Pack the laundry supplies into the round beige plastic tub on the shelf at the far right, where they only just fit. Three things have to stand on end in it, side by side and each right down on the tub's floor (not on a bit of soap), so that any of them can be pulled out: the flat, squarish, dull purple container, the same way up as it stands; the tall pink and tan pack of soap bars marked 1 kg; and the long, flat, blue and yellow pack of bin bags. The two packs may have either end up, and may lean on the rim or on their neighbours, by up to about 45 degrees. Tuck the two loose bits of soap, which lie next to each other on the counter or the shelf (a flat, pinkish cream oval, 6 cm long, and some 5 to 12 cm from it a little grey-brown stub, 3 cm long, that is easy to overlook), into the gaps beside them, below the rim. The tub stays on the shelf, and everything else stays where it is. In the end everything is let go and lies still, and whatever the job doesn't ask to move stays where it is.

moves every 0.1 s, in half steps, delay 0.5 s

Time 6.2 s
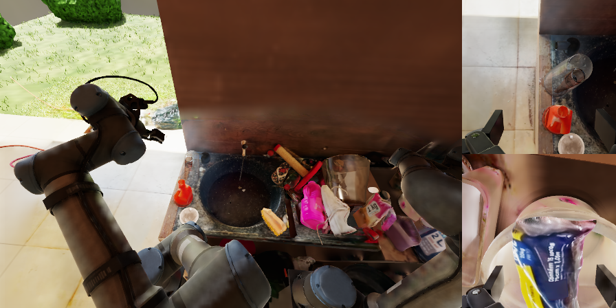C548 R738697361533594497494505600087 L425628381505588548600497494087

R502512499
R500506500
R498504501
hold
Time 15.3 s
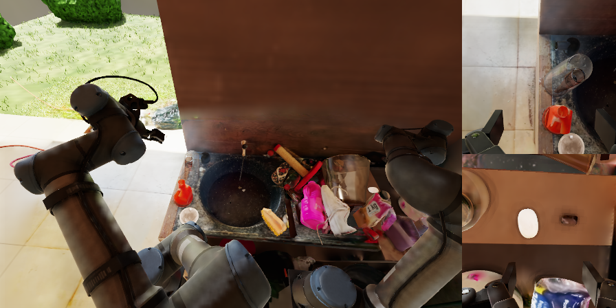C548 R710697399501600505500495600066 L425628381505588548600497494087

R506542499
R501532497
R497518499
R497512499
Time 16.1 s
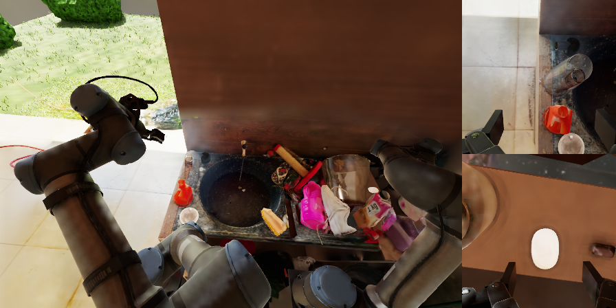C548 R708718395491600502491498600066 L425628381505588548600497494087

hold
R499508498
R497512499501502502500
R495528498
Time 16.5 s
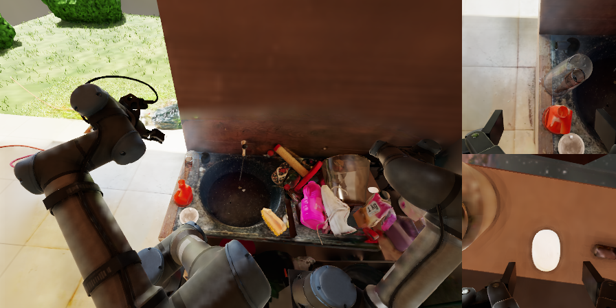C548 R708719395491600501491498600066 L425628381505588548600497494087

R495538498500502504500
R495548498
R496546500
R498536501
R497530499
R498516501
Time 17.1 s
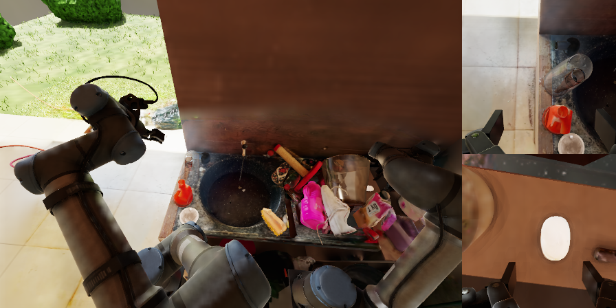C548 R707722395490600502492497600066 L425628381505588548600497494087

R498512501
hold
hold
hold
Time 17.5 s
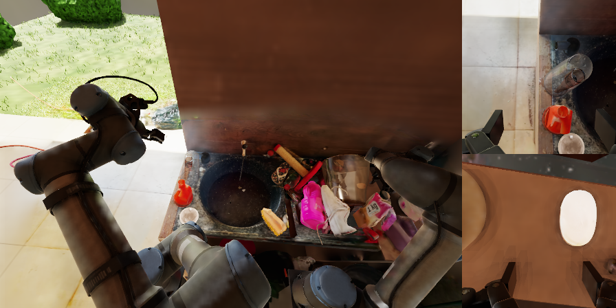C548 R707730394489599502492497600066 L425628381505588548600497494087

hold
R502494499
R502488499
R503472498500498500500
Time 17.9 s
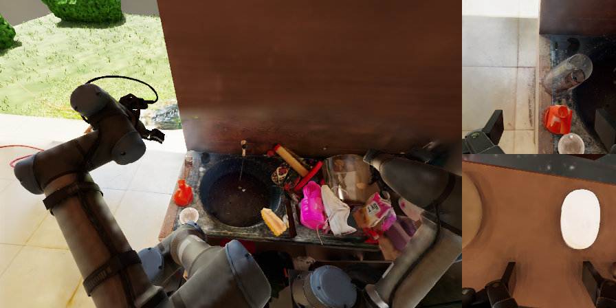C548 R706732395489599502492497600066 L425628381505588548600497494087

R505458502501496497500
R505440502501482497500
R505430502501472497500
R503418501502454496500
R503416501502444496500
R498414501504428495500
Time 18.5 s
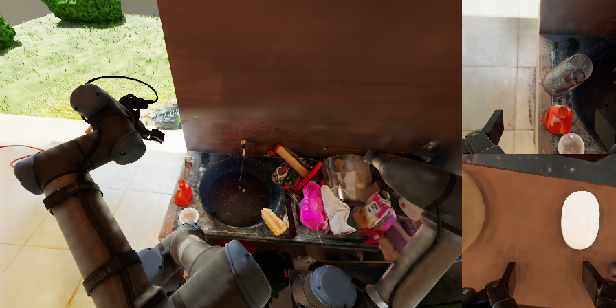C548 R706730394489599501491498600066 L425628381505588548600497494087

R499414503502422496500
R497416502503416494500
R498416504503416494500
R497420502503414494500
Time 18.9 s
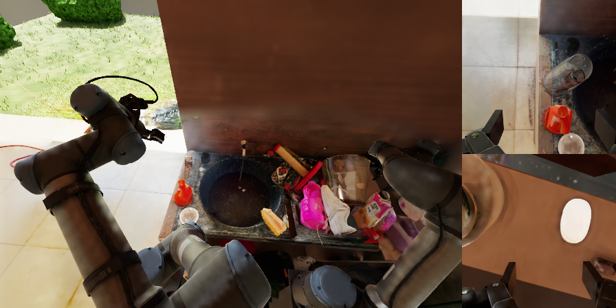C548 R706718394490599500472497596066 L425628381505588548600497494087

R498424504502416496500
R498440505502416496500
R498454508505416497500
R499476510505414497500
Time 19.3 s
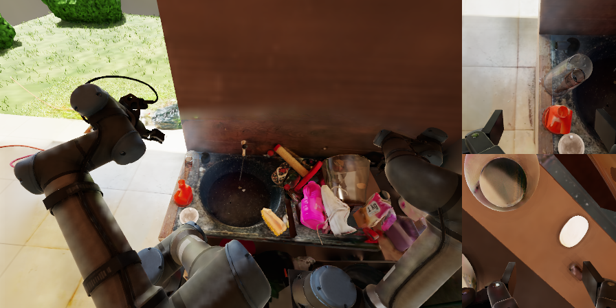C548 R706704395493600497430497572066 L425628381505588548600497494087

R501488513506416499500
R499508514504416500500
R500518516504416500500
R498524517505414502500
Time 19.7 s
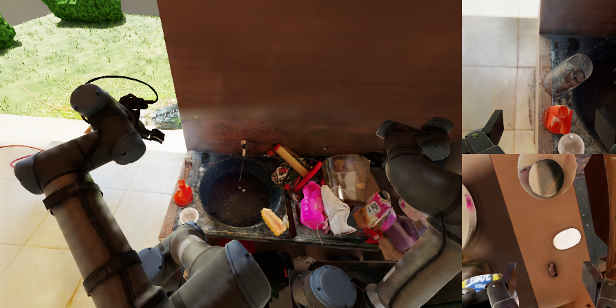C548 R705692396496600496404497526066 L425628381505588548600497494087

R498526517505414502500
R498526517504416502500
R500526516503416501500
R494528513504416502500
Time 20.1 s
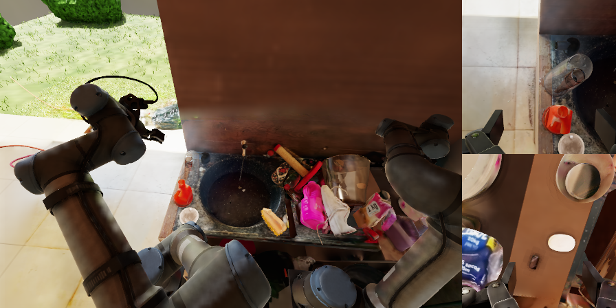C548 R705691398498600498404498474066 L425628381505588548600497494087

R488530511505416502500
R474544503505422502500
R468554500504430502500
R462564494502444503500
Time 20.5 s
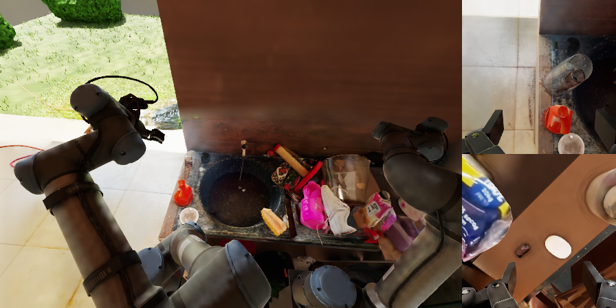C548 R704696401497600500431498428066 L425628381505588548600497494087

R464566493501454502500
R467566491501472502500
R474560492500482500500
R486542496500494500500
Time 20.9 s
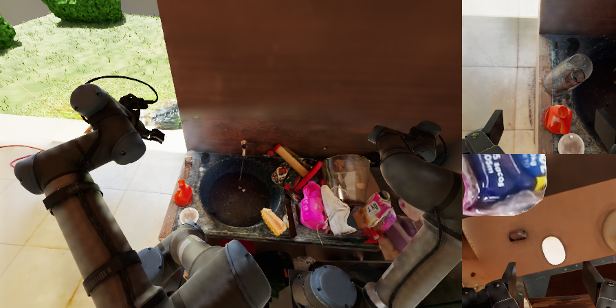C548 R700704402496600501479500402066 L425628381505588548600497494087

R495532498
R502514499
R502506499
hold
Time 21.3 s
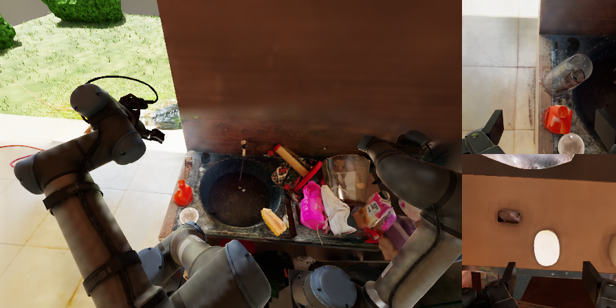C548 R695714401494600501500501400066 L425628381505588548600497494087

hold
hold
hold
R503504501
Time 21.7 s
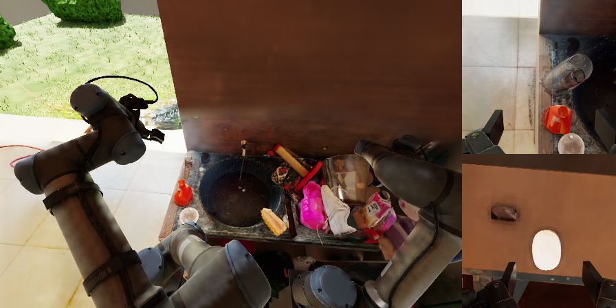C548 R694720401494600501502501400066 L425628381505588548600497494087

R503510501502498499500
R501526502
R500538500503498498500
R498546501
R498546501
R498538501
R499532498
R499518498
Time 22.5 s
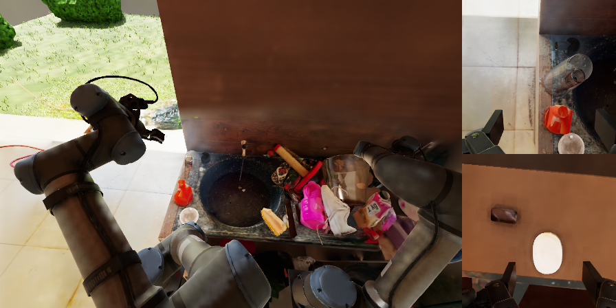C548 R694723401495600502503502400066 L425628381505588548600497494087

R499514498
R499506498
R499504498
hold
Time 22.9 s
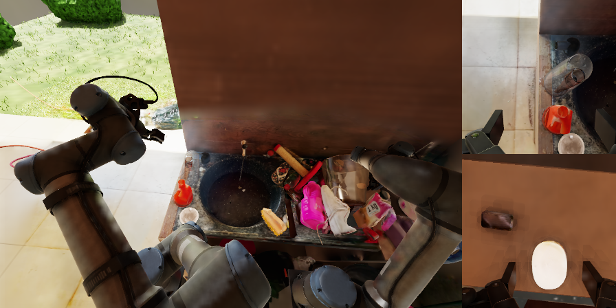C548 R694729401495600502503503400066 L425628381505588548600497494087

hold
hold
R500500500500500500460
R500500500500500500460
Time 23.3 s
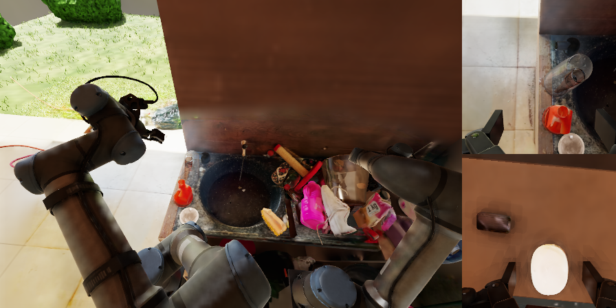C548 R694731401495600502503502400066 L425628381505588548600497494087

R500500500500500500460
R500500500500500500460
R500500500500500500463
R500500500500500500463
R500500500500500500463
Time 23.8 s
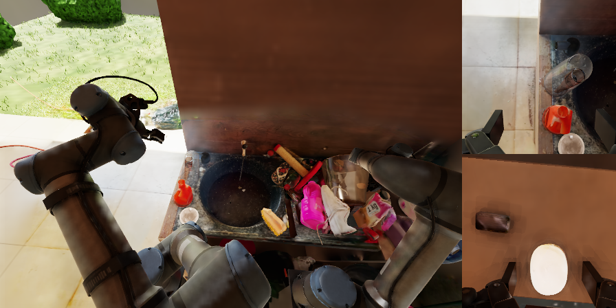C548 R694731401495600502503502400058 L425628381505588548600497494087

hold
hold
hold
hold
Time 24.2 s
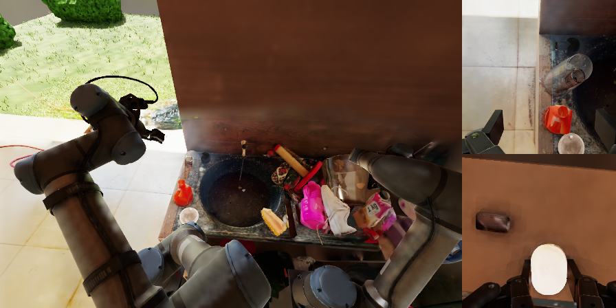C548 R694731401495600502503502400037 L425628381505588548600497494087

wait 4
R498496501
R498492501
R502474499
R506456499498502501490
R519430494498512504490
R527418487494522506490
R543400475492534507490
R551392469491538508490
R565388449492538509490
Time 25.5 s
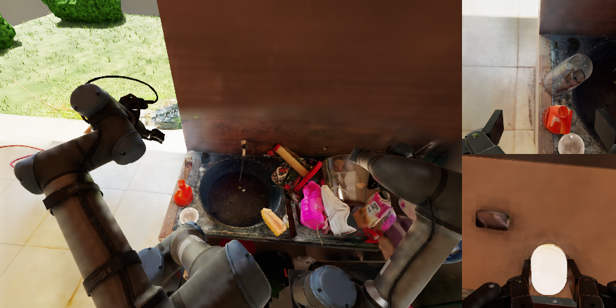C548 R693729401495600502503502400036 L425628381505588548600497494087

R568390438493532508490
R571394423496520505490
R567398420498508501490
R569416415
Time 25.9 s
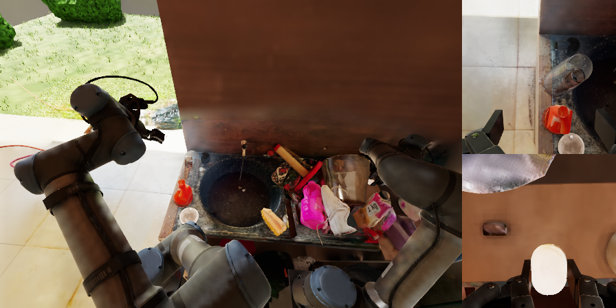C548 R700713397491600498485496401036 L425628381505588548600497494087

R573432415
R582462421500506500490
R589480431499512503490
R592512448496520505490
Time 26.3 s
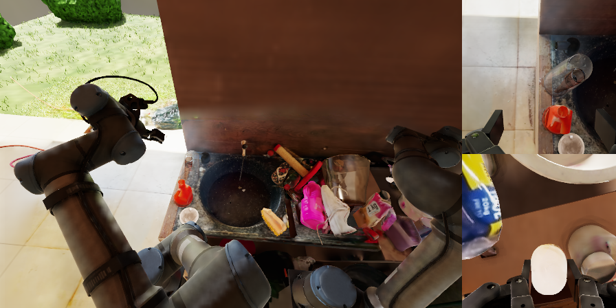C548 R711697386487599495472492404036 L425628381505588548600497494087

R590528460495522507490
R574536476495522507490
R564534482497518506490
R541524491498510504490
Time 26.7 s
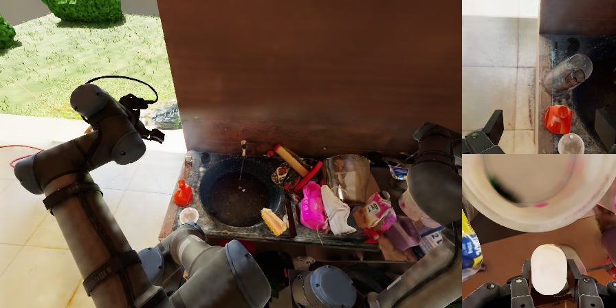C548 R724686372486599496470492405036 L425628381505588548600497494087

R529516495
R512506500
R504502500
hold
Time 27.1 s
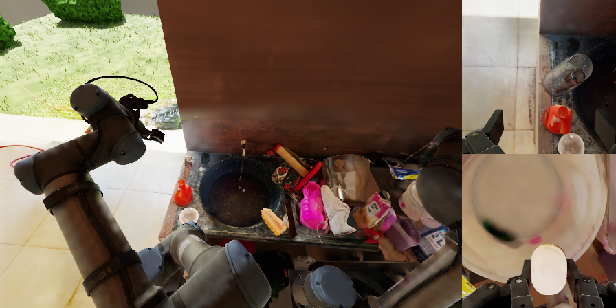C548 R740691365481598495457487411036 L425628381505588548600497494087

hold
R500504500502502499490
R500508500
R501526502
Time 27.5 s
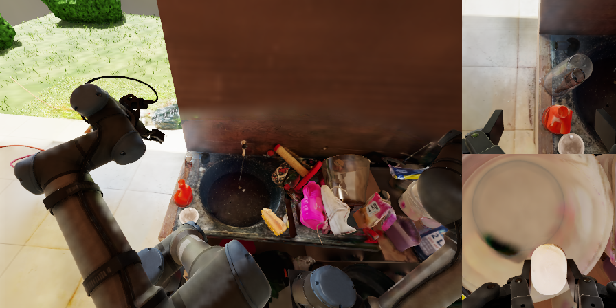C548 R744693364481598494456486411036 L425628381505588548600497494087

R501538502
R499566503
R498580501500502500490
R498590501
R498590501
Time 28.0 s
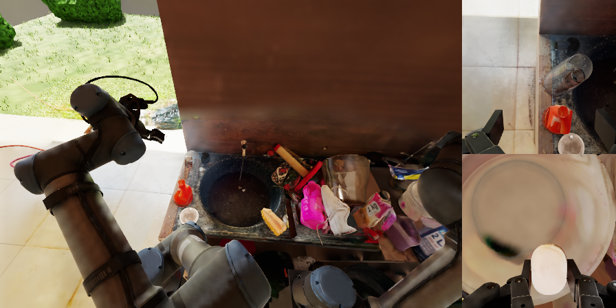C548 R744695364481598495455487412036 L425628381505588548600497494087

R498584501
R500576500
R500558500
R500548500
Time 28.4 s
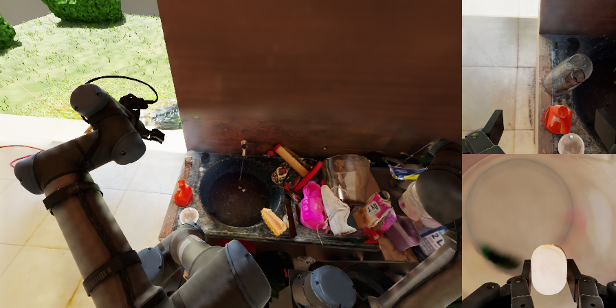C548 R744706364481598495455487412036 L425628381505588548600497494087

R500534500
R500528500
R500518500
R498514501
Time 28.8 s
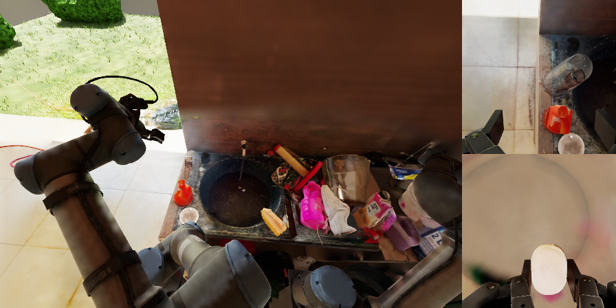C548 R744720364481598495454487412036 L425628381505588548600497494087

R498508501
R500504500
hold
hold
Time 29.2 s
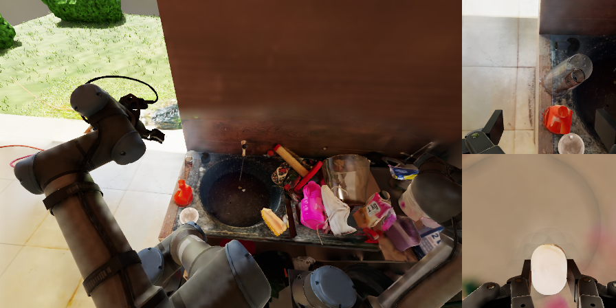C548 R744726364481598495454487412036 L425628381505588548600497494087

R500500500500500500514
R500498500500500500513
R500498500500500500513
R500498500500500500509
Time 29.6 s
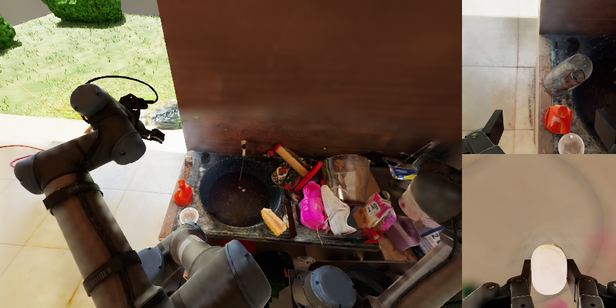C548 R744728364481598495454487412036 L425628381505588548600497494087

hold
R500496500
R503488501
R504478502
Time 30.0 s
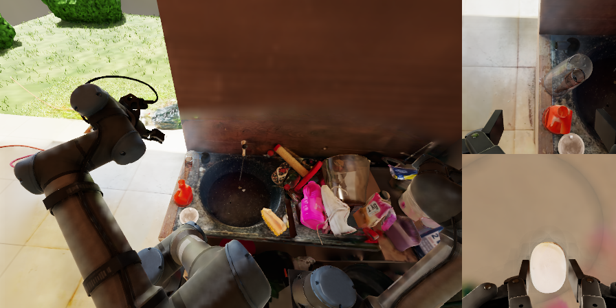C548 R744728364481598495454487412045 L425628381505588548600497494087

R506454503
R508434502
R507408501
R507394501
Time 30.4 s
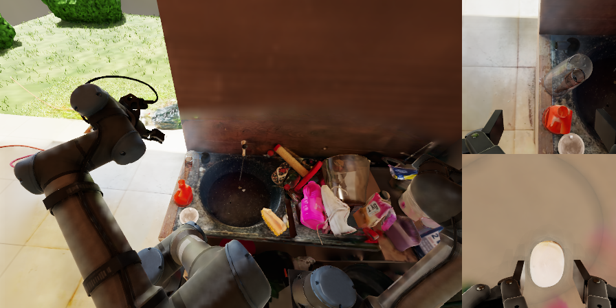C548 R744728364481598495454487412050 L425628381505588548600497494087

R502380499
R500374500
R496382498
R497394499
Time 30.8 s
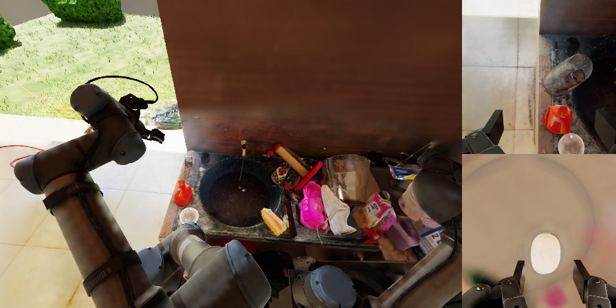C548 R745719365481598495454487412050 L425628381505588548600497494087

R497426499
R498448501
R498476501
R501486502
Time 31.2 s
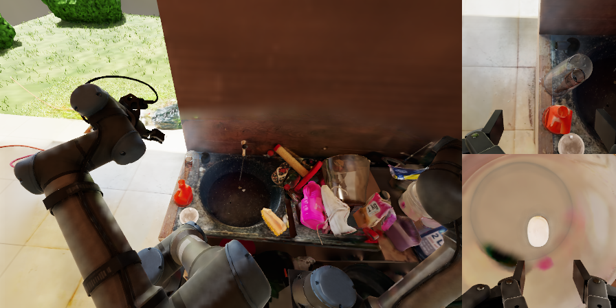C548 R745699365481598495454487412050 L425628381505588548600497494087

R500496500
hold
hold
hold
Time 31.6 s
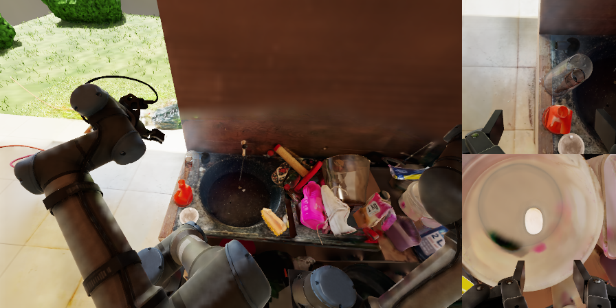C548 R745686364481598495454487412050 L425628381505588548600497494087

hold
R494498506501498497511
R486498512500496496511
R469494527501492493511
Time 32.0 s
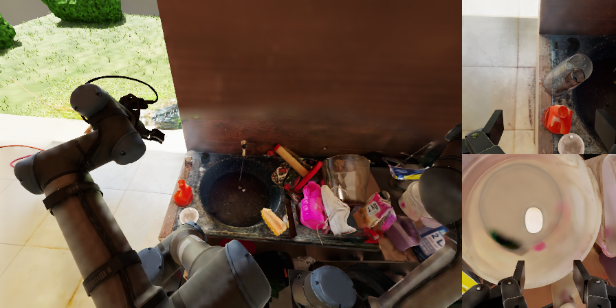C548 R745685365481598495454487412050 L425628381505588548600497494087

R459494537501488490500
R439494555503484485500
R429498566504480482500
R415506581503476477500
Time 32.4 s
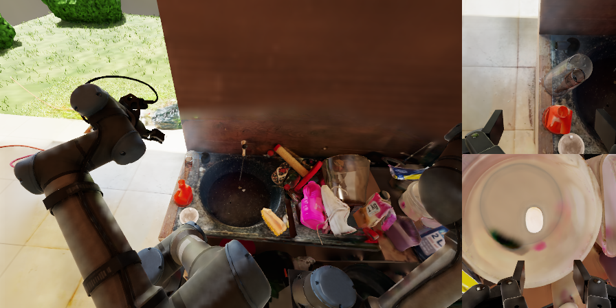C548 R744685365482598495455488412055 L425628381505588548600497494087

R411514587505472476500
R413532593505474476500
R417542593505478481500
R427560594503484485500
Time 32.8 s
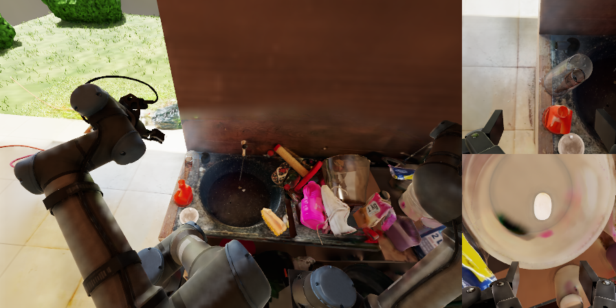C548 R736685373489599496461492408061 L425628381505588548600497494087

R432566594503486489500
R447580585502490492500
R455590579502494495500
R470590561
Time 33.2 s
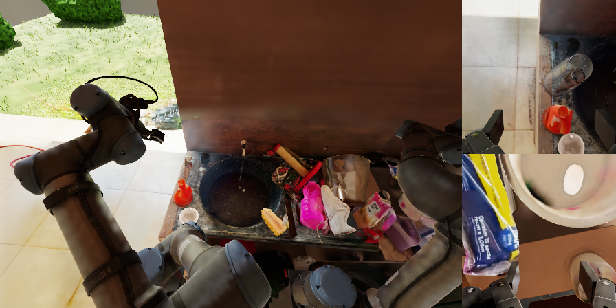C548 R720688389503600498476499403061 L425628381505588548600497494087

R476586551
R489572529
R495562519
R501542506
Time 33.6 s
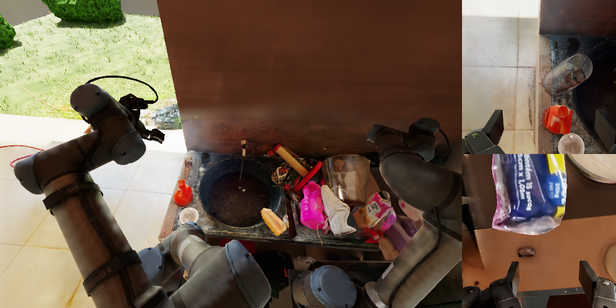C548 R709700405510599502484503401061 L425628381505588548600497494087

R501532502
R502516499
R502510499
R502506499
